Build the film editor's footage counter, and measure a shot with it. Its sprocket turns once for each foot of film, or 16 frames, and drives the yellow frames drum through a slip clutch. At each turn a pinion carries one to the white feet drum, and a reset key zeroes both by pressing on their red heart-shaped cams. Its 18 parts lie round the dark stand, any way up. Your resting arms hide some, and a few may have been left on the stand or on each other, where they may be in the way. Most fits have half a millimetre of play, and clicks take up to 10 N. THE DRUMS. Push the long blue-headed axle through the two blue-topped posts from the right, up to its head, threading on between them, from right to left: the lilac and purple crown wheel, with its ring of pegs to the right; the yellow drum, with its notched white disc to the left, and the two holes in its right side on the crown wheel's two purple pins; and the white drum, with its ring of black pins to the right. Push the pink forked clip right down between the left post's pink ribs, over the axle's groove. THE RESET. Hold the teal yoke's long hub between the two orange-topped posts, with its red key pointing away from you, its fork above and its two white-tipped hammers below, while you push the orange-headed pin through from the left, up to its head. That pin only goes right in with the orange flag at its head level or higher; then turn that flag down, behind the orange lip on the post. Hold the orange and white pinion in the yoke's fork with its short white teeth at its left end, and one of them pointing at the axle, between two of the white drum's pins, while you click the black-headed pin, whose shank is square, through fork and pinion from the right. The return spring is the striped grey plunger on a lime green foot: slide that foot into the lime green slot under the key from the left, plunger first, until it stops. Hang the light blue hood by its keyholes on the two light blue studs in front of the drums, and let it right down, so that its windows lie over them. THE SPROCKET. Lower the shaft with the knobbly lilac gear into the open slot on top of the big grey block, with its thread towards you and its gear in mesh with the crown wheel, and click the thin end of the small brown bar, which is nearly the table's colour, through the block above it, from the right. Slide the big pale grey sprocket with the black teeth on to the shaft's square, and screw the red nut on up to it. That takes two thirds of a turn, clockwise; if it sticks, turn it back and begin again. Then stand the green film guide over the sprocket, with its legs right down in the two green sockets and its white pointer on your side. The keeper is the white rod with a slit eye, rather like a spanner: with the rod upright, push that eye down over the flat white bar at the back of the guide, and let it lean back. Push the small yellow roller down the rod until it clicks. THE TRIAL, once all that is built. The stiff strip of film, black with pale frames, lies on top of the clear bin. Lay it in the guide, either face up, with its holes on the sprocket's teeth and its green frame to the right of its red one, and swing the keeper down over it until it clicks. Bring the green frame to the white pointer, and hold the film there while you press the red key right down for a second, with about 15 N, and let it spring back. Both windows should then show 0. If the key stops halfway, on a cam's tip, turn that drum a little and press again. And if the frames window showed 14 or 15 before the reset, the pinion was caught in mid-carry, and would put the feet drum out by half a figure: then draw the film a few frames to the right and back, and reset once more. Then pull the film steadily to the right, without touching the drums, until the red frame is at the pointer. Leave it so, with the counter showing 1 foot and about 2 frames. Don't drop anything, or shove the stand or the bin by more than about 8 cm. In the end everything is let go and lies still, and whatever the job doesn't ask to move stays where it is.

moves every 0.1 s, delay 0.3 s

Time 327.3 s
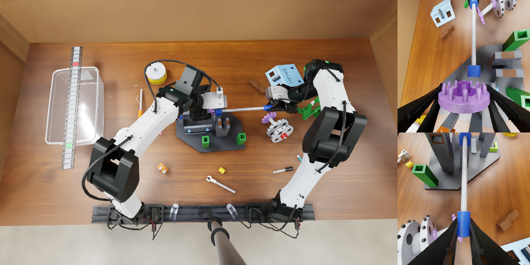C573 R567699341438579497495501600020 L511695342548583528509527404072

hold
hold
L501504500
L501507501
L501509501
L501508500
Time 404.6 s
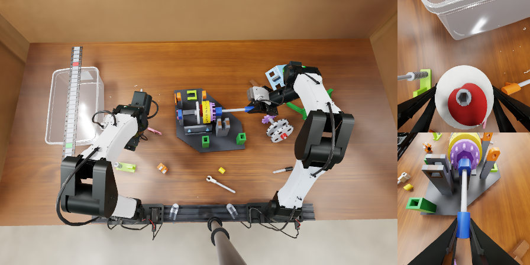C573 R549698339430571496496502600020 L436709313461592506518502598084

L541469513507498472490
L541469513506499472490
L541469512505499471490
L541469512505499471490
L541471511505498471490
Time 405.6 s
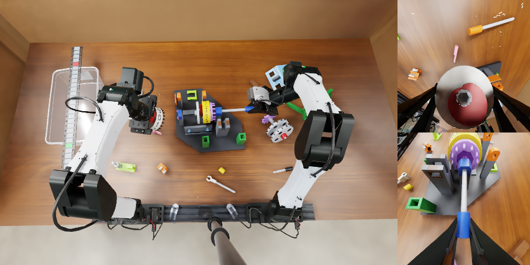C573 R549698339430571496496502600020 L463691323521597515513482598084

L543477511502500469490
L543479509500501469490
L543483506499502469490
L544485503498502469490
L541490498495502471490
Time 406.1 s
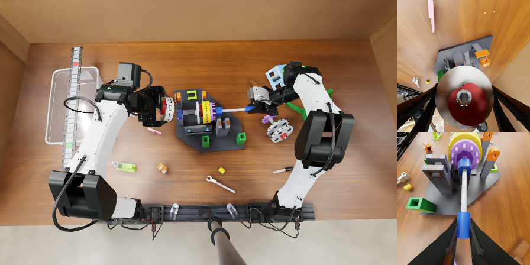C573 R549698339430571496496502600020 L477684330550583522505471596084

L538495494493503473490
L533505491492504478490
L526513488491504484490
L519516486491504488490
L514514486492503492490
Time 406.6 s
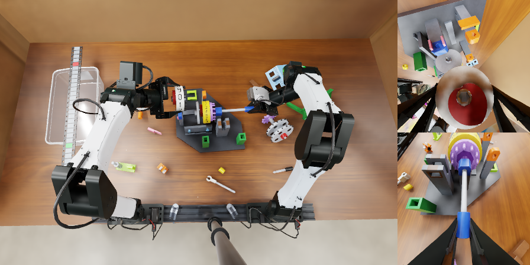C573 R549698339430571496496502600020 L490678337574560529494463593084

L512512487493503494490
L511511488494503495490
L510511488494503495490
L510512487494503495490
L510512488494504496490
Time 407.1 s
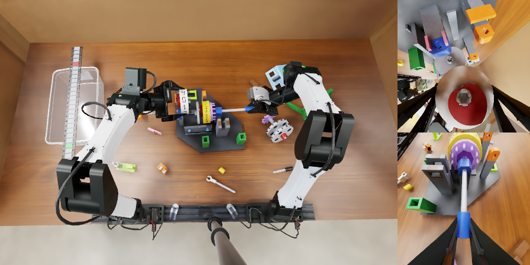C573 R549698339430571496496502600020 L492683336578557526492467594084

L510510488494504496490
L510507489495504496490
L510504488495503495490
L510503489496503495490
L509503489496504496490
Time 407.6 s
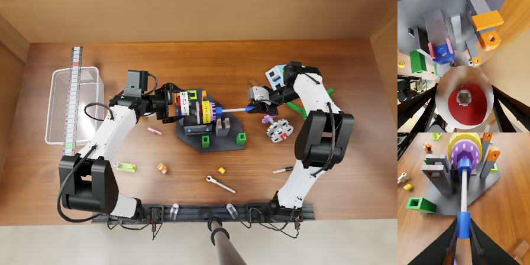C573 R549698339430571496496502600020 L492686335578558525492469595084

L509502489496504496490
L508501491496503496490
L505502493497502497490
L503502496
L501501498
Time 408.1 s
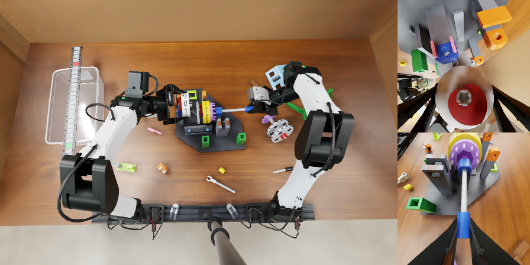C573 R549698339430571496496502600020 L493686334579556523494471595084

hold
hold
hold
L500504501
L500508502
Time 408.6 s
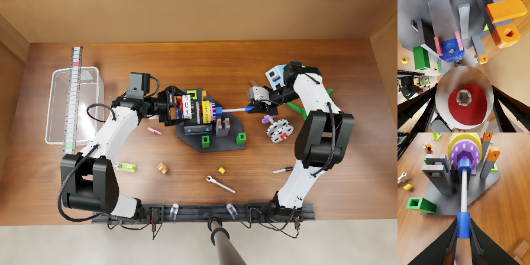C573 R549698339430571496496502600020 L494686332581555520494473596084

L501510502
L501510502
L502507502
L503505501
L502502501
L501501502
L499502503
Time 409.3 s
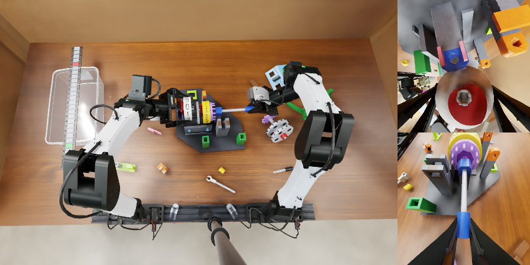C573 R549698339430571496496502600020 L495690332581555520494474596084

L498504504
L498507504
L497509504502499501490
L497509503
L497509503
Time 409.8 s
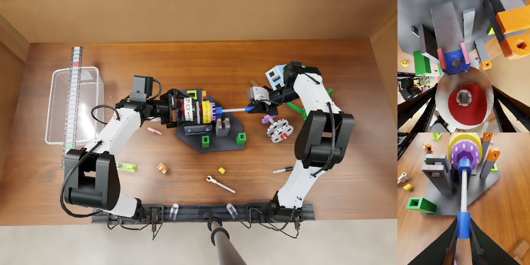C573 R549698339430571496496502600020 L495691332581555519494474596084

L497508503
L497507503
L497506503
L498505504
L498505504
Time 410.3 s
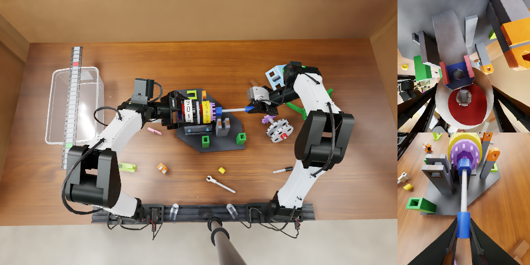C573 R549698339430571496496502600020 L495695332581555520494474596084

L498505503
L499506503
L499507503
L499508503
L499510503
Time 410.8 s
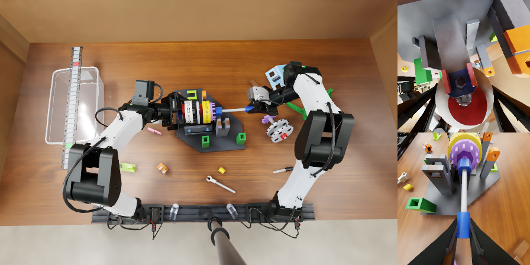C573 R549698339430571496496502600020 L495697332581555520494473596084

L499512502
L498515502
L498515502
L498515502498499503490
L498515502498499504490
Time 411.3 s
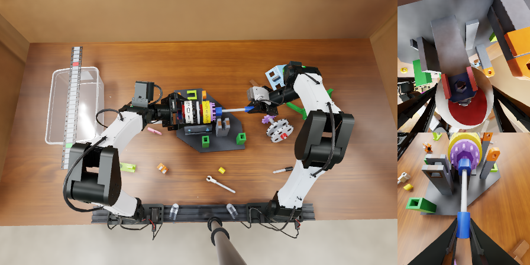C573 R549698339430571496496502600020 L495697332582553521494472596084

L499514502498499504490
L499514502499499504490
L499514502499499504490
L498514502499499504490
L498514502499499504490
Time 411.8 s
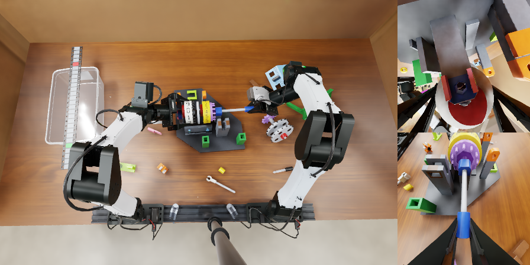C573 R549698339430571496496502600020 L495697332583552520494472596084

L499514502499499504490
L499514502499499505490
L499514502499499505490
L499514502499499505490
L499514502499499504490
L498512502499499505490
L497510501498499505490
L496507502498498505490
L495505503499498504490
L495502504500498504490
L495499505501498504490
L496498506502498504490
L496496508503498503490
L496497509504499503490
L497499509504499503490
